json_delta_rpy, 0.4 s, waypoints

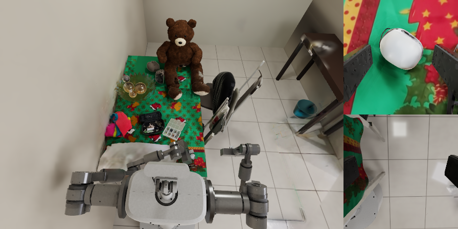R 399 -439 94, 27 -3 -96, 0 -100 3, 94. L 397 -164 27, 12 -46 -88, -97 -26 0, 66. Camera -150 -16 1395, 57 2 -82, 5 -100 2

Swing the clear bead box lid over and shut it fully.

{"right": {"position": {"x": 0.2, "y": 0.2, "z": 0.1}}, "left": {"position": {"x": -0.2, "y": 1.2, "z": 11.1}, "rotation": {"roll": 0.0, "pitch": 0.1, "yaw": 0.0}}}
